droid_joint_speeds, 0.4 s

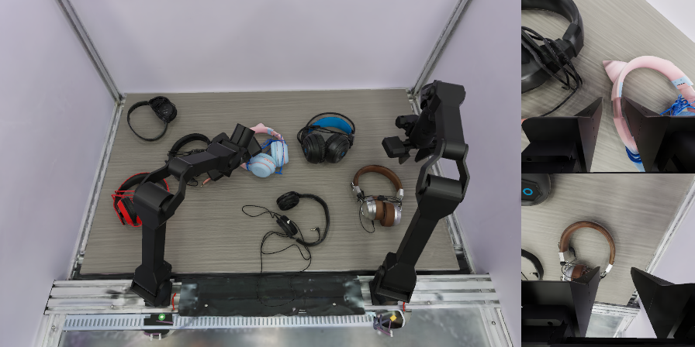R joints -16 118 109 -87 2 -25, 352 -414 139, -12 0 -99, 16 -99 -2, 45. L joints -30 117 73 -16 -19 -58, 435 114 33, 57 4 -82, 45 -85 27, 31. Camera -171 9 960, 51 2 -86, 0 -100 -2

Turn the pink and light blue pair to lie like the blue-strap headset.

[0.00, 0.00, 0.00, 0.00, 0.00, 0.00, 0.48, 0.01, 0.06, 0.02, 0.04, 0.01, 0.01, 0.63]
